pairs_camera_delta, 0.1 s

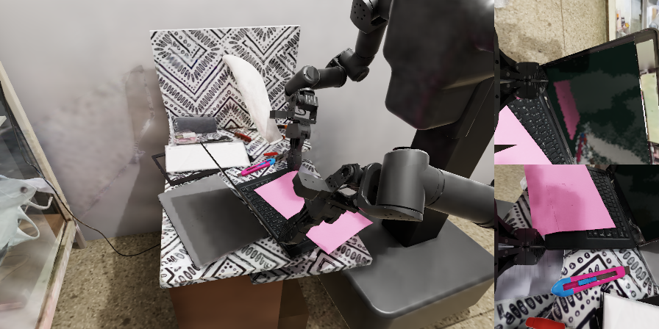R 167 25 1083, -11 99 9, -42 -13 90, 0. L 96 188 747, -52 69 51, -12 -65 75, 0. Camera 708, 0 -82 -58

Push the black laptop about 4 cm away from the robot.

R: position x=-3 y=-1 z=-3 rotation rx=-0.5 ry=+0.0 rz=+0.5 grip=+1 | L: position x=-2 y=+1 z=-2 rotation rx=-0.3 ry=-0.5 rz=-0.1
